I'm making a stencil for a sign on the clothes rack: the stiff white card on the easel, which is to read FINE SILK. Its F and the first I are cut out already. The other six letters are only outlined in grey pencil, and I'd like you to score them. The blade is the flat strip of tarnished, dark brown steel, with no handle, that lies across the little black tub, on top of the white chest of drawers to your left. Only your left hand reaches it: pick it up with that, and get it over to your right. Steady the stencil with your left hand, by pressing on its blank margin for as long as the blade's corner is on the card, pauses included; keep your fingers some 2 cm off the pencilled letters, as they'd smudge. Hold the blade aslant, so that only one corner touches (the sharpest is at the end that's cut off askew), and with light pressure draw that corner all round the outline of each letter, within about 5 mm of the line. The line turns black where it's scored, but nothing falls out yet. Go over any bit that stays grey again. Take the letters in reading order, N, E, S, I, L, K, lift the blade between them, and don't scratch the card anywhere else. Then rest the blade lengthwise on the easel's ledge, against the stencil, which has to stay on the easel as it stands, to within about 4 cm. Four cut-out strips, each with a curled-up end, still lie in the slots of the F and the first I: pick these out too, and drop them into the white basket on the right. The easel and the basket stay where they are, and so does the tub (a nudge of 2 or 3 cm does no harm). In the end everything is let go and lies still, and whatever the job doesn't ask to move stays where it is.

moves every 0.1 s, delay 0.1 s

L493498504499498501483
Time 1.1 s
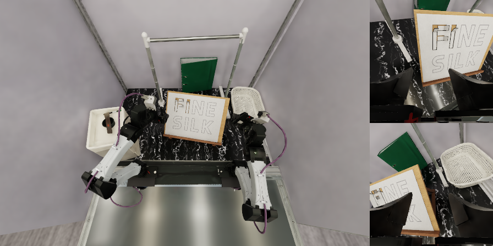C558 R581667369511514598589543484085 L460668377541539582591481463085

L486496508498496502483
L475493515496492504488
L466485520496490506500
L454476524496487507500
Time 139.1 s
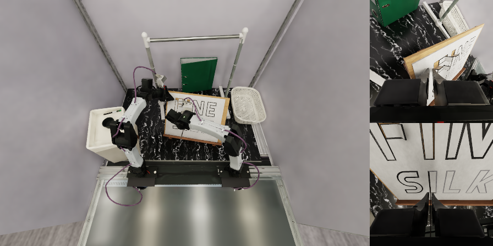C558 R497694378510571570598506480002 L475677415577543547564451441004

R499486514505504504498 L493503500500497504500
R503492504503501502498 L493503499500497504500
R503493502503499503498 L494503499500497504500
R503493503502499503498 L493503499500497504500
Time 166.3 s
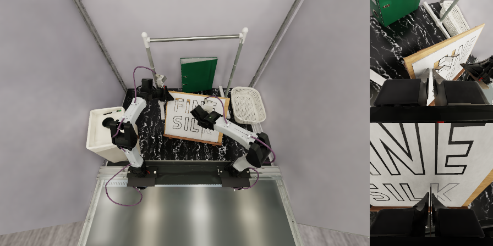C558 R528695378510572569598505481002 L475677415577543548564451441004

R501523483493498494498 L494503500500497503500
R501523484493498494498 L494503500500497503500
R502523483493498494498 L494503500500497503500
R503523483493498494498 L494503499500497503500
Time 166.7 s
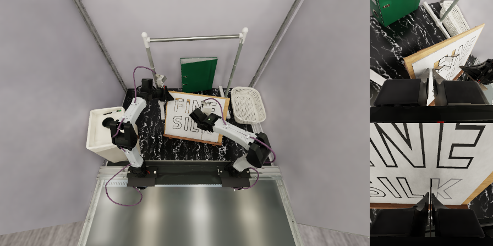C558 R527698375509573567599502484002 L475677415577543548564451441004

R503523483493498494498 L494503499500497503500
R504523486493499494498 L494503499500497503500
R504524490493500493498 L493503499500497503500
R504524489493499493498 L494503499500497503500
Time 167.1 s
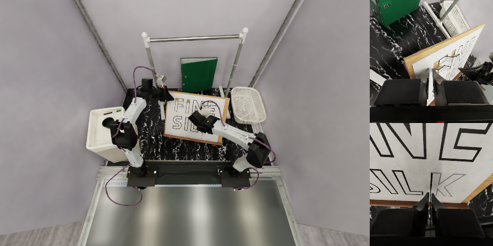C558 R526701372509575566599499487002 L475677415577543548564451441004

R503526487493499492498 L494503499500497503500
R503529484492498491498 L494503499500497503500
R502530483492497491498 L494503499500497503500
R504529483492498491498 L494503499500497503500
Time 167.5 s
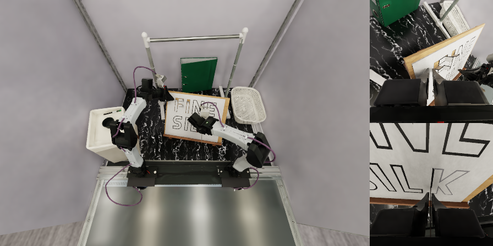C558 R526703370509576565599497490002 L475677415577543548564451441004

R504528483492498491498 L494503499500497503500
R504528484492498491498 L494503499500497503500
R505528483493498491498 L494503499500497503500
R506528483493498491498 L494503499500497503500
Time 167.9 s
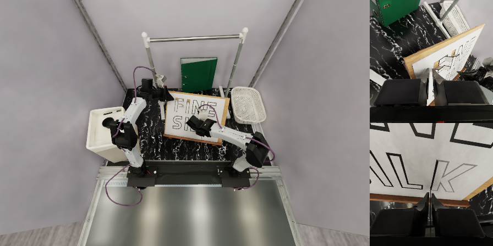C558 R525706367509577563600493493002 L475677415577543548564451441004

R506527483493498491498 L493503499500497503500
R511517492496501493498 L494503499500497503500
R517507500499504494498 L494503499500497503500
R521506501499505495498 L494503499500497503500
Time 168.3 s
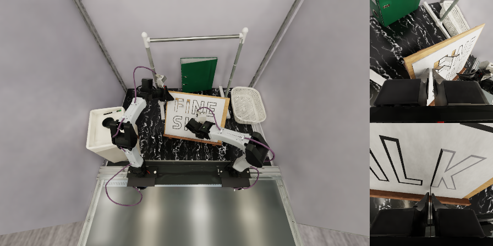C558 R525709364510578562599490497002 L475677415577543548564451441004

R523506499499505495498 L494503499500497503500
R527506498499505494498 L493503499500497503500
R528506497499505494498 L494502499500497503500
R525507497499505493498 L494503499500497503500
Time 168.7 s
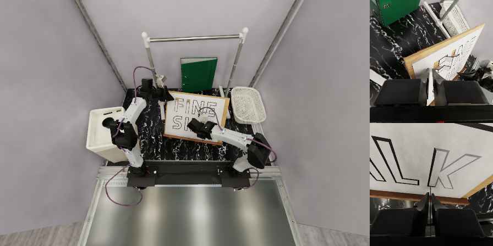C558 R527709364509579561600492495002 L475677415577543548564451441004

R522506498500504493498 L494502499500497503500
R512503497500502494498 L493503499500497503500
R506500495501500495498 L494503499500497503500
R505496492502499496498 L494503499500497503500
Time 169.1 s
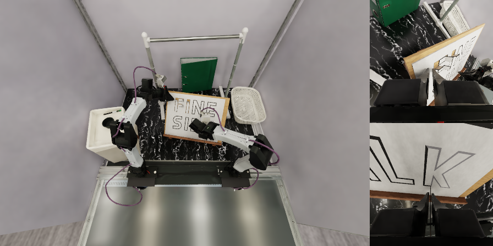C558 R529709363510579561600492494002 L475677415577543548564451441004

R506493489503498497498 L494502499500497503500
R505486492505499502498 L494502499500497503500
R504480498506500506498 L493502499500497503500
R505485502505501504498 L494502499500497503500
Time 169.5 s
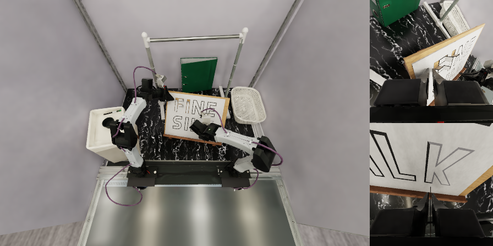C558 R529706361506577563600496496002 L475677415577543548564451441004

R504493503503501502498 L494502499500497503500
R503501502 L494502499500497503500
R503504501 L493502499500497503500
R502503500 L493502499500497503500
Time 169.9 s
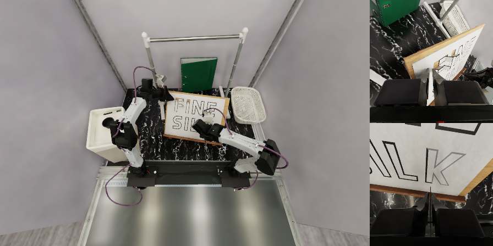C558 R529703361502575566600500496002 L475677415577543548564451441004

R502503500 L494502499500497503500
R502503500 L494502498500497503500
R502503501 L494502499500497503500
R502503501 L493502499500497503500
R502503501 L494502499500497503500
R502502500 L494502499500497503500
L493502499500497503500
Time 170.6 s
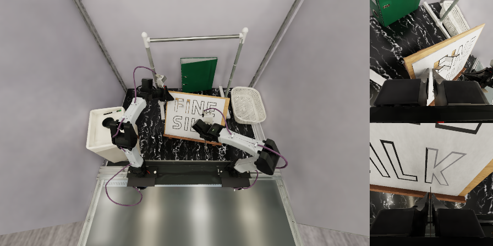C558 R529704361503576565600500496002 L475677415577543548564451441004

L494502499500497503500
R502499501 L493502499500497503500
L493502498500497503500
R499486510503505502498 L493502499500497503500
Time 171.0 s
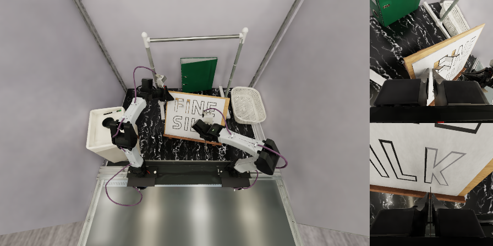C558 R529704361503575566600499496002 L475677415577543548564451441004

R497473520505508505498 L494502498500497503500
R494463531507511506498 L493502499500497503500
R492455537509513508498 L493502498500497503500
R493458539508514507498 L494502498500497503500
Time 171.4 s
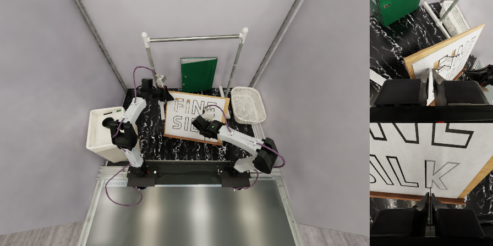C558 R529698367506573568599502489002 L475677415577543548564451441004

R495463539507514506498 L494502498500497503500
R496477525504508505498 L493502498500497503500
R497489509502502504498 L493502499500497503500
R500497498500498504498 L494502498500497503500
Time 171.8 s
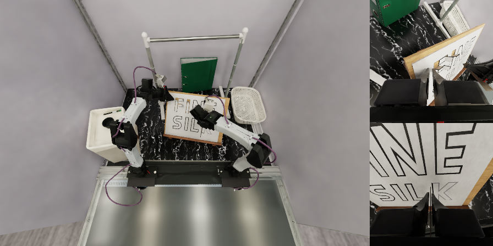C558 R528690378511569572597507478002 L475677415577543548564451441004

R500499497500497504498 L494502498500497503500
R499498497500497505498 L493502498500497503500
R497495498501496505498 L493502498500497503500
R495494499501496505498 L493502498500497503500
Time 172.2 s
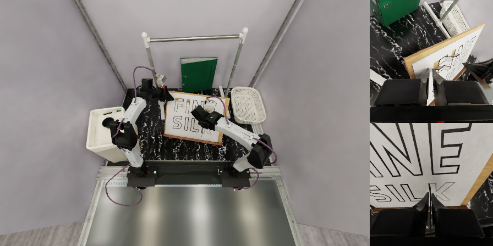C558 R529691378512569571597506478002 L475677415577543548564451441004

R495494498500495504498 L493502498500497503500
R494494499500496505498 L493502498500497503500
R494494498500496505498 L493502498500497503500
R493494498500496505498 L493502498500497503500
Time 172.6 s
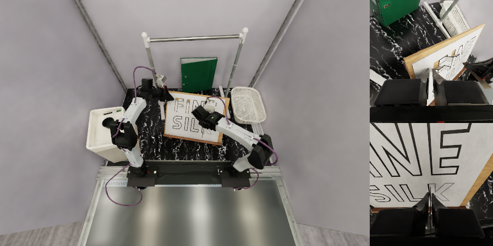C558 R530691378511569571598506479002 L475677415577543548564451441004

R493494498500496505498 L494502498500497503500
R493494504500499504498 L494502498500497503500
R493496511500502502498 L494502498500497503500
R495499513500503500498 L493502498500497503500
